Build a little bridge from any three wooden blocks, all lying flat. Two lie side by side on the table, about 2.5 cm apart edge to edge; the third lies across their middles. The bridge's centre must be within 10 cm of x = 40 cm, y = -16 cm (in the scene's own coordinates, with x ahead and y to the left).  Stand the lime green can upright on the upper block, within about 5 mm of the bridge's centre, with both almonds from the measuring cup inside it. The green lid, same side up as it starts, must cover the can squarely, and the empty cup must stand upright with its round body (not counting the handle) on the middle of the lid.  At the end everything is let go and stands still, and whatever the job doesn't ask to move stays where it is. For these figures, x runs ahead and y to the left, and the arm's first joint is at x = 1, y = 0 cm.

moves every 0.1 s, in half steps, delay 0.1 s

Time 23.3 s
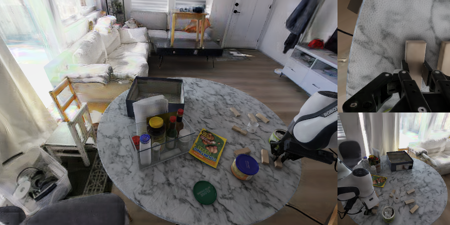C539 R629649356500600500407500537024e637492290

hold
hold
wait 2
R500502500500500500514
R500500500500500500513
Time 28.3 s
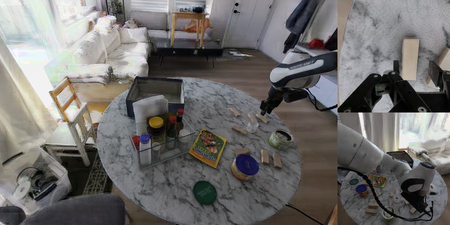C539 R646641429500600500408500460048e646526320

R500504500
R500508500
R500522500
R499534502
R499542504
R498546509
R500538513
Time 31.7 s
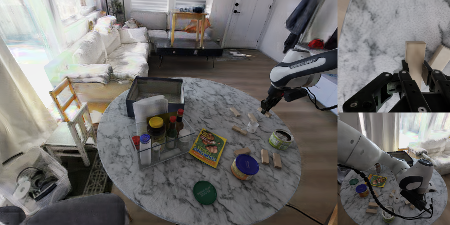C539 R643637428500600502411501454024e646521317

R458408306496454499490
R460426297498450499490
R463444294499450498490
R467476293499448498490
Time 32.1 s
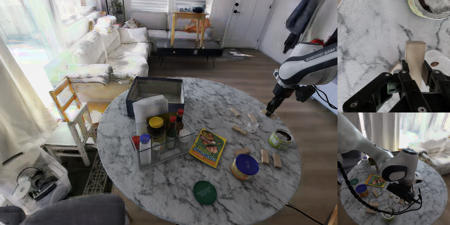C539 R635626407499600500423499436024e644503304

R468500297499446498490
R469520301501446498490
R471532306501446498490
R477542330501450498490
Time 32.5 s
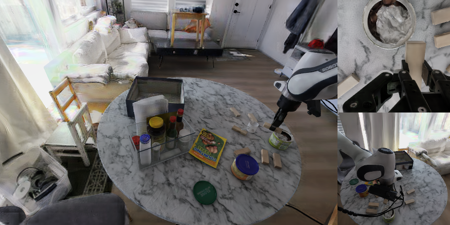C539 R627628381499600499442499418024e642492290

R484550353501456498490
R494552395504468499490
R502554427504478499490
R506542457502486499490
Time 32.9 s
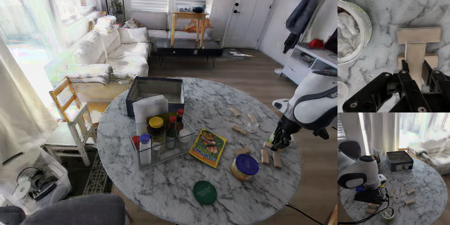C539 R622637362499600499459499409024e641489285

R506534477502490499490
R505520490502494499490
R505510494
R507504494
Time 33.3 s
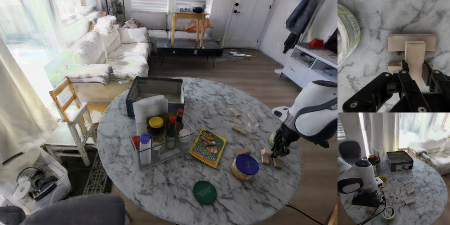C539 R622642359499600500462499408024e641490286

R507500496
R507498496
R507500496
R507500494
R507498494
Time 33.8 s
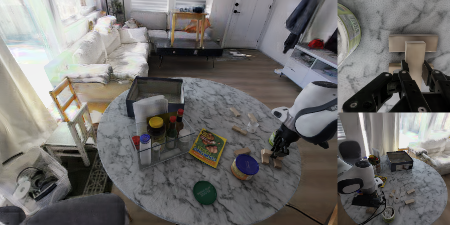C539 R622643359499600500462500407024e641490287

R505498494
R503496497
R501496498
R499494498
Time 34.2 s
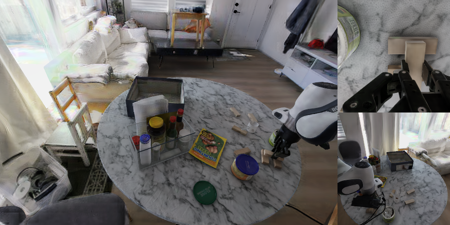C539 R623643358500600500463500407024e641490287

R500494500
R500494500
R502496499
R501496498
hold
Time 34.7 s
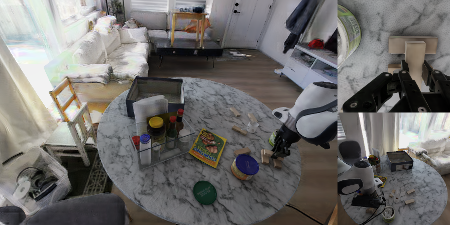C539 R623643358500600500463500407024e641490286

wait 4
R500504500
R500506500
R500512500
R500518500
R499520502
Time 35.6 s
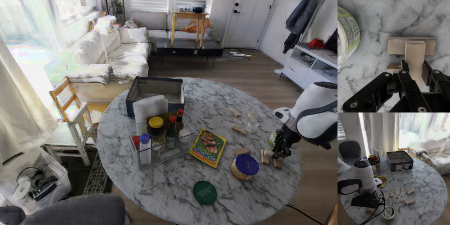C539 R623643358500600500463500407024e641490286

R499522504
R497520505
R496520507
R496518507
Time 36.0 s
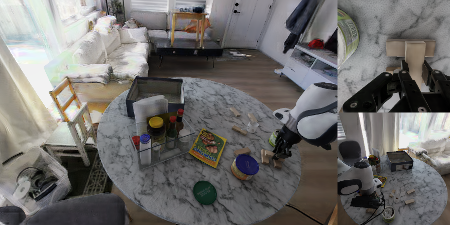C539 R624643357500600500463500407024e641490286

R496516507
R496516507
R496516507
R496514507
R498512507
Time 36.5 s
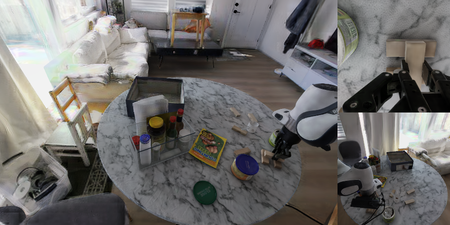C539 R624644357500600500464500407024e641490287

R498506507
R498502507
R498498507
R499496502
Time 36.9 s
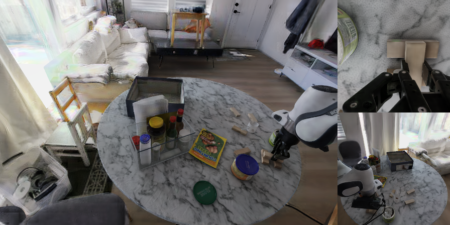C539 R623646358500600500464500407024e641491289

R498498501
hold
hold
hold
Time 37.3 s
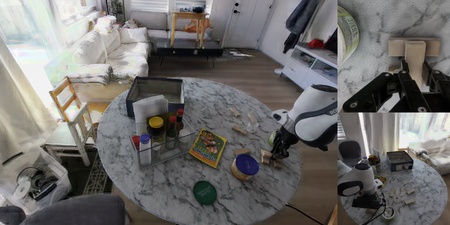C539 R623646359500600501463500407024e641491289

hold
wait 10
R502498499500500500522
R502498499500500500522
R502498499500500500522
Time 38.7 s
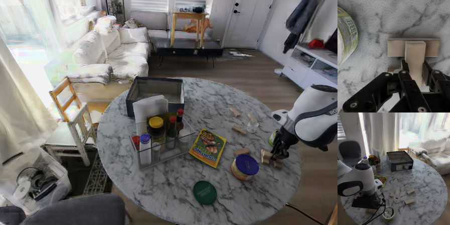C539 R623646358500600500463500407028e641491289

R502498499500500500513
hold
hold
hold
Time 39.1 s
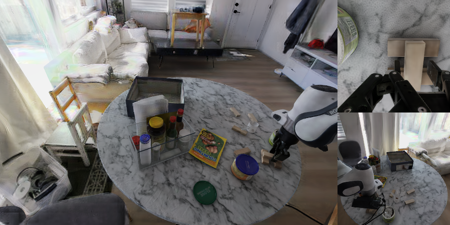C539 R623646358500600500463500407045e641491289

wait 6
R500490500
R500482500
R501458502
R503438503
R513414515500508500500
